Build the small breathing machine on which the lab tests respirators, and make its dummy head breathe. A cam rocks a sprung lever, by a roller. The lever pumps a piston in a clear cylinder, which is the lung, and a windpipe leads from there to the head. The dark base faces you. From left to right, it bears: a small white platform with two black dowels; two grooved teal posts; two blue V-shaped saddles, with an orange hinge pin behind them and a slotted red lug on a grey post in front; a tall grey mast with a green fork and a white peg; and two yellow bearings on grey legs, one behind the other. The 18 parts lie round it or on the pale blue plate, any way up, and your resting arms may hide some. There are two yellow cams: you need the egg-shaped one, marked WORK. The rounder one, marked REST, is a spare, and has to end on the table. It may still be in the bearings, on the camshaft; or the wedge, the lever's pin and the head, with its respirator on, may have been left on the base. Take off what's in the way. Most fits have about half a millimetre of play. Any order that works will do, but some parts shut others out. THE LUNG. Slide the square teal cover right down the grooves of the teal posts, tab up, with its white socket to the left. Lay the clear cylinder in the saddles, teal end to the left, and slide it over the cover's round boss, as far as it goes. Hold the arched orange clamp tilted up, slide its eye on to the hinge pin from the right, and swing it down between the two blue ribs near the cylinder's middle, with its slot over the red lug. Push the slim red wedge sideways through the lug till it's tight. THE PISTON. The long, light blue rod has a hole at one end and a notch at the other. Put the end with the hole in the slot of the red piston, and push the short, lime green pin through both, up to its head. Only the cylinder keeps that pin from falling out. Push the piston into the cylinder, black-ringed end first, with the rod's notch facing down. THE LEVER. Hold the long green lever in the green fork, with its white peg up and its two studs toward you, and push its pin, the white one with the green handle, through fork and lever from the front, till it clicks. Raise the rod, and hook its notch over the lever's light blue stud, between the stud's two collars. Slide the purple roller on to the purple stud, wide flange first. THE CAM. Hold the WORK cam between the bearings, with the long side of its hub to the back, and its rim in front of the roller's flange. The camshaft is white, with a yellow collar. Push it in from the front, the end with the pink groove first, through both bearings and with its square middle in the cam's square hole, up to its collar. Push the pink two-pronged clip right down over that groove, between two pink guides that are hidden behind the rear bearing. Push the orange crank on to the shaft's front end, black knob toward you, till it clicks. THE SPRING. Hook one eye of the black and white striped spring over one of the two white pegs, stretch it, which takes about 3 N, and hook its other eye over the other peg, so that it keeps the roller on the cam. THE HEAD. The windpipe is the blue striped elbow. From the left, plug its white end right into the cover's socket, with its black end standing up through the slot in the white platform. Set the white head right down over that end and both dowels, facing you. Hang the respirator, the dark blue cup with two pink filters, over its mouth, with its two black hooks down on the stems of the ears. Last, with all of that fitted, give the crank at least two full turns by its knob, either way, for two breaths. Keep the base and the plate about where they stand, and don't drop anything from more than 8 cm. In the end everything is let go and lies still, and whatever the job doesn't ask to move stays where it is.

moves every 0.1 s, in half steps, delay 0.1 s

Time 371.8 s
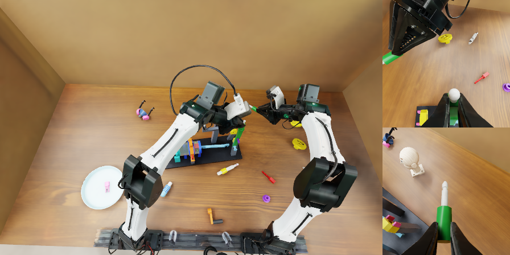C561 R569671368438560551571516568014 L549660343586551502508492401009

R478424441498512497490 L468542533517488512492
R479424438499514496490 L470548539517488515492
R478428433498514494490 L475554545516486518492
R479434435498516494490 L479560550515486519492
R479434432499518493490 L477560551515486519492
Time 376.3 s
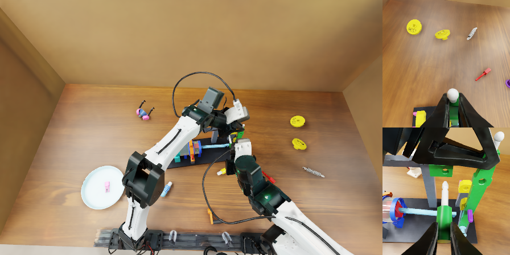C561 R539675325488549586599500514014 L550667343586551500504492400010

L476518544514482514491
L476518544514482514491
R500500500 L500500500500500500491
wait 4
L494490492501494502491
L489480480503492500491
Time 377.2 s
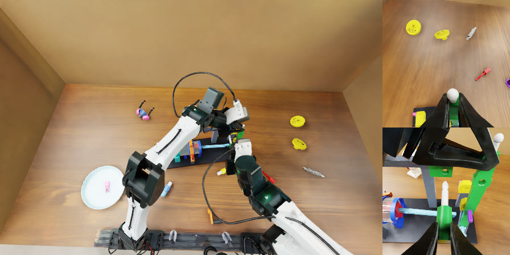C561 R539675325488549586599500514014 L550668343586551499503492400010

L491476479506490501491
L494460479508488501491
L498454481508488501491
L496454482506486501491
L495454484506486501491
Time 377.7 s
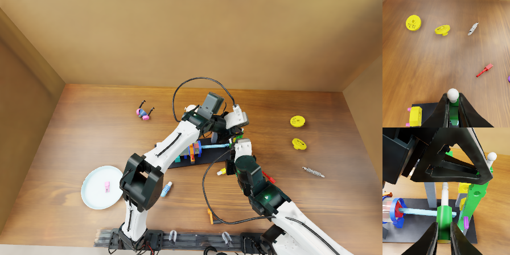C561 R539675325488549586599500514014 L550671340585553503506496400010

L495456484506486501491
L496454482504486499491
L496454482504486499491
L500458490503488500491
L502460496503490500491
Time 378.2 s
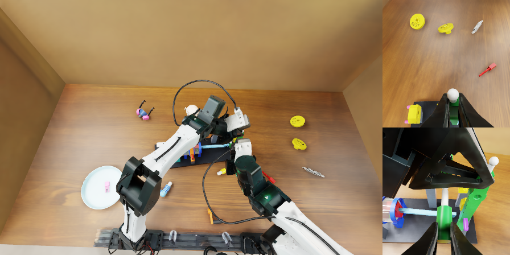C561 R539675325488549586599500514014 L550671339584554508510499400010

L504462502501492502491
L504468502501492504491
L505470503499492506491
L508470504501494504491
L515462490496498498491
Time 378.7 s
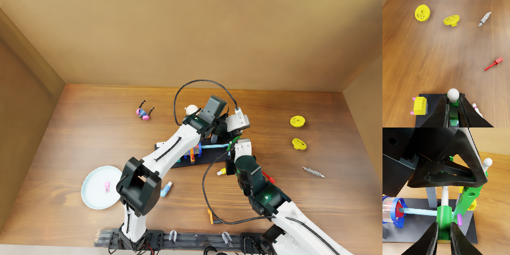C561 R539675325488549586599500514014 L548672341579560511512502401010

L514462492494498499491
L512462493494496499491
L511462491494496499491
L511462491493494501491
L509462493493494501491
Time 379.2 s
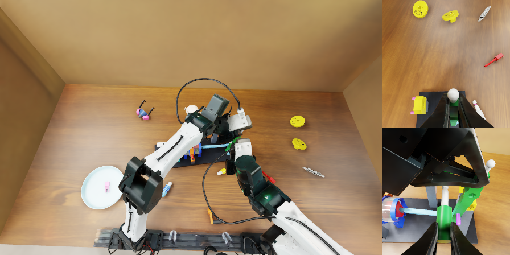C561 R539675325488549586599500514014 L549672340576564510511502401010

L511462491494494499491
L511460491494494499491
L509460493493494498491
L511460491493494498491
L509460493493494498491
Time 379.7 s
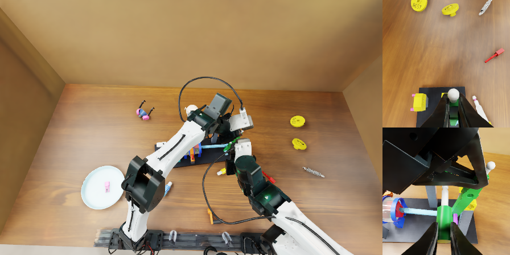C561 R539675325488549586599500514014 L549673340574567510511502401010

L509460493494494499491
L511460491494494499491
L515458478488498494491
L526458462481502489491
L530454454478504489492
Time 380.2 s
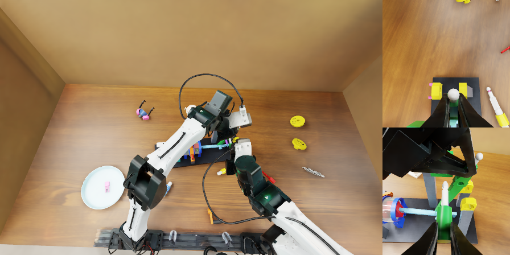C561 R539675325488549586599500514014 L545674346566573518515511402010

L531454450477504487492
L534452450478504485492
L534452450479504483492
L534452450481504482492
L533452448481504482492
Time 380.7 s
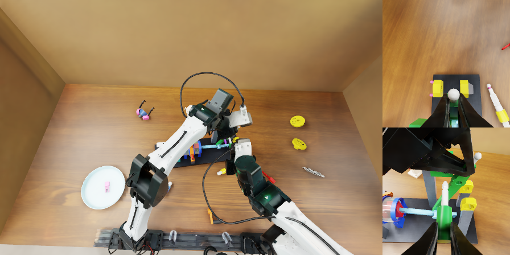C561 R539675325488549586599500514014 L545674346564575517514510402009

L533452448481502482492
L530454454481502482492
L526458459481502482492
L523462464484502482492
L516468472489502486492
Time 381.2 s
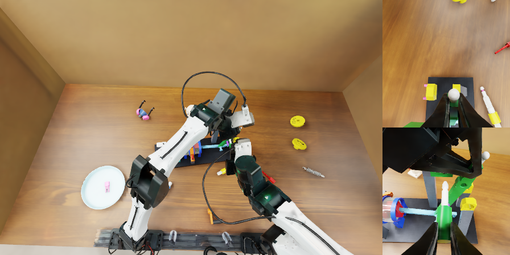C561 R539675325488549586599500514014 L547672343566574514515505401009

L511474478491502489492
L506480488497502492492
L501490494
L500500500
L498504501
